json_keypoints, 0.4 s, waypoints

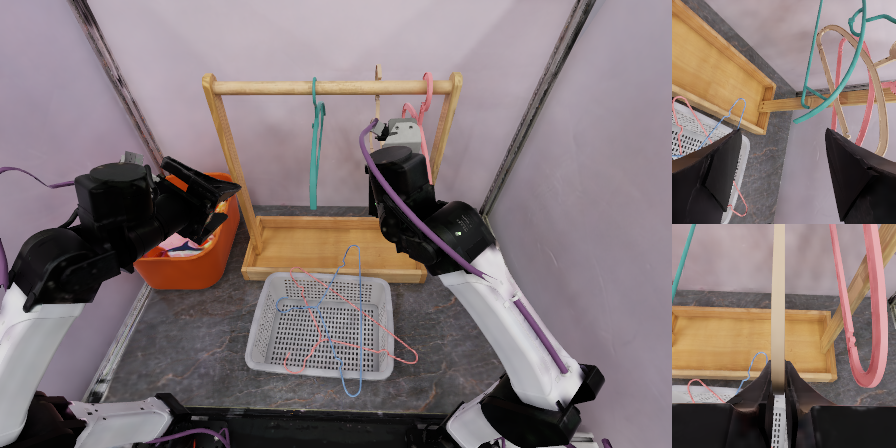R 341 -135 457, 96 2 -27, 2 -100 3, 7. L 289 157 469, 93 -19 -32, 18 -52 84, 68. Camera -116 -66 849, 68 4 -73, 4 -100 -2
{"right": {"points": [225.1, -136.6, 489.9, 340.2, -121.2, 456.9, 340.9, -148.4, 457.7]}, "left": {"points": [177.5, 180.4, 507.5, 296.9, 134.7, 505.6, 280.7, 180.2, 432.0]}}

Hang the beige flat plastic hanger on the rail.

{"right": {"points": [202.0, -136.9, 488.7, 319.3, -127.8, 463.0, 319.0, -147.8, 462.6]}, "left": {"points": [177.9, 180.2, 507.8, 297.1, 134.1, 505.2, 280.6, 179.9, 431.6]}}
